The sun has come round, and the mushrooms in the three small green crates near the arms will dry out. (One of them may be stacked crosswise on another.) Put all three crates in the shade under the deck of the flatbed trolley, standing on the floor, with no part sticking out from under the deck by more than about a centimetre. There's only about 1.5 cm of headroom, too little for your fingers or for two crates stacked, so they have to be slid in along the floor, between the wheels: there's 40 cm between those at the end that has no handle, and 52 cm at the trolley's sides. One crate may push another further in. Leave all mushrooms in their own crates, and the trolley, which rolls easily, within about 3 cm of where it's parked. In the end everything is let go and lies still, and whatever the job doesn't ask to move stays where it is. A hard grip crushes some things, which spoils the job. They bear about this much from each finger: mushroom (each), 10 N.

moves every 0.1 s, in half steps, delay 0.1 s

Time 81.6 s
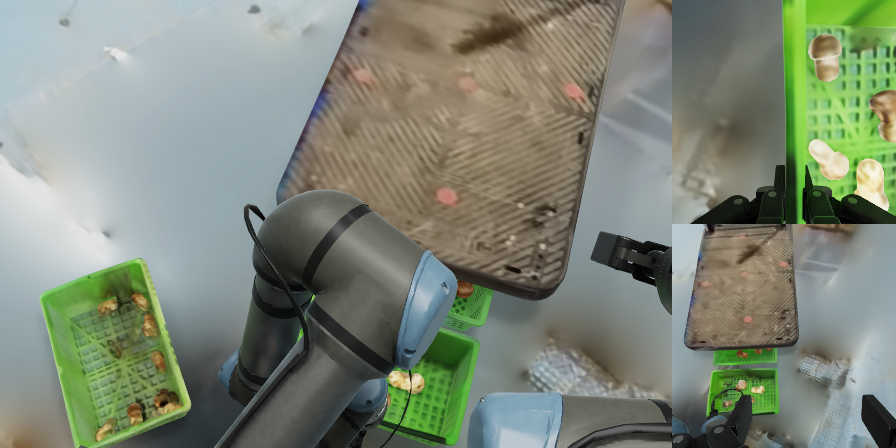C562 R575662323517586548593501464088 L511850333503599510532490594013

L514504546
L520500559
L526498572
L529498585
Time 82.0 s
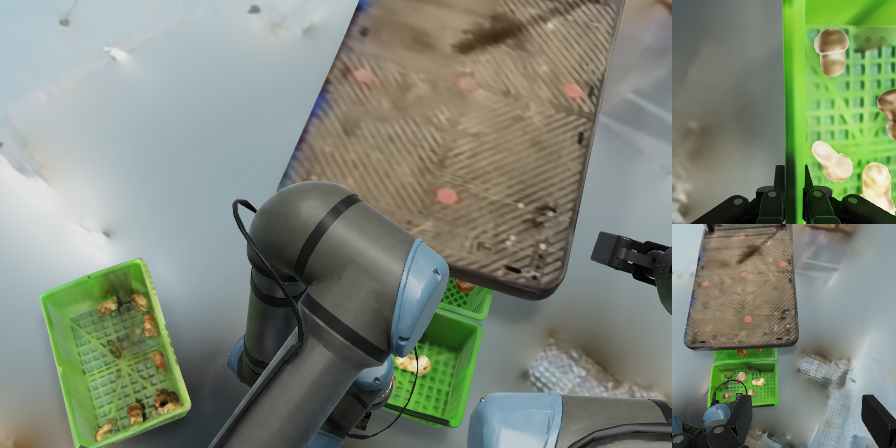C562 R575662323517586548593501464088 L514851342503600510532490594014

L530498589
L531498593
L531496591
L531496591
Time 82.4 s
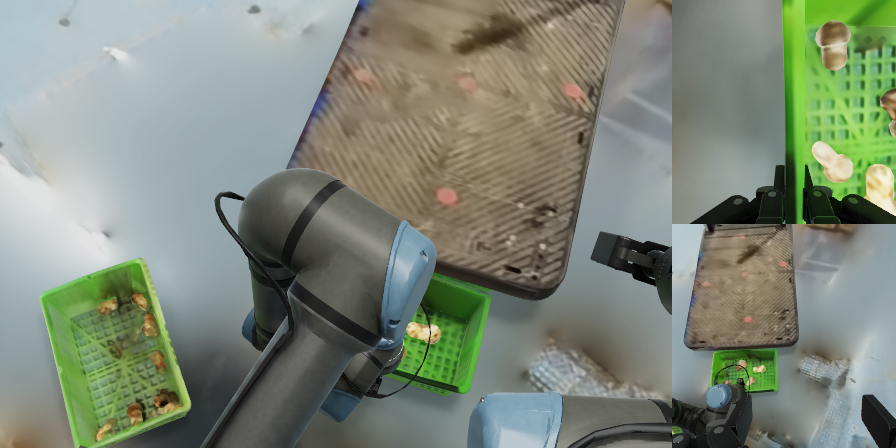C562 R575662323517586548593501464088 L519851358503600510532490594014

L531498591
L531498593
L529498592
L528500588
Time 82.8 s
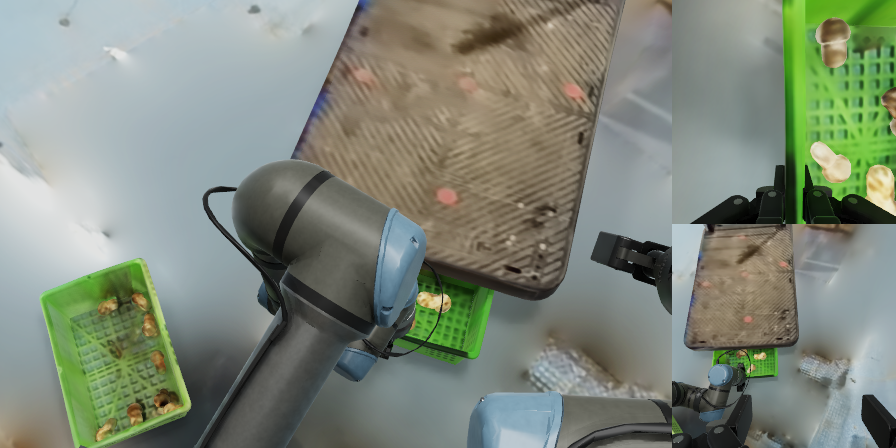C562 R575662323517586548593501464088 L525850374503599510532490594014

L527500586
L520502565
L512502544
L505502517
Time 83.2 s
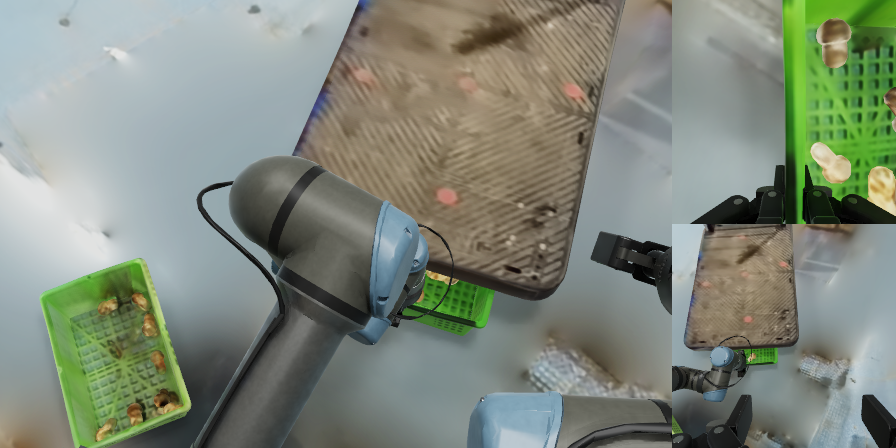C562 R575662323517586548593501464088 L529850388503599510532490594014

L503500510
hold
hold
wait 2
L500500500502500499527
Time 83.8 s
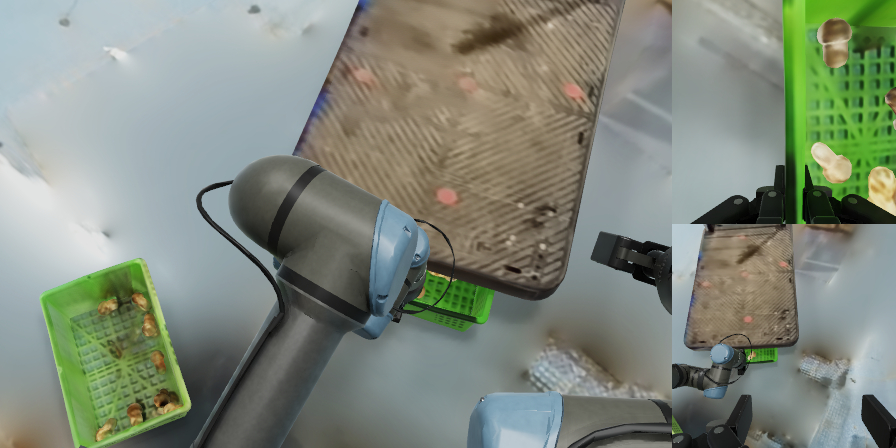C562 R575662323517586548593501464088 L530850390503599510532490594013

L500500500502500499527
L500498500502500499527
L499500498500500500515
L499488496
